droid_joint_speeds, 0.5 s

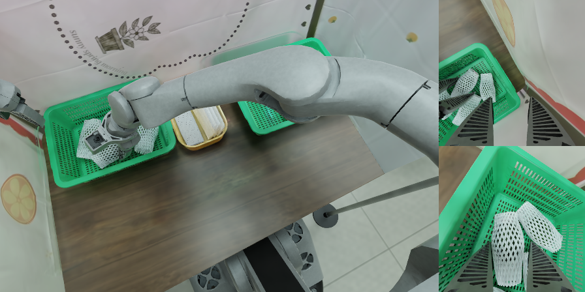R joints 29 15 -110 -50 41 -34 29, 546 269 43, 24 38 -89, 92 21 34, 75. L joints -75 38 145 -72 99 -58 33, 612 405 235, 19 10 -98, 57 80 19, 73. Camera 134 108 827, 32 -16 -93, -44 -90 0

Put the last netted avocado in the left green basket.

[0.09, -0.12, 0.05, -0.27, 0.06, -0.13, -0.06, 0.36, 0.00, 0.00, 0.00, 0.00, 0.00, 0.00, 0.00, 0.39]
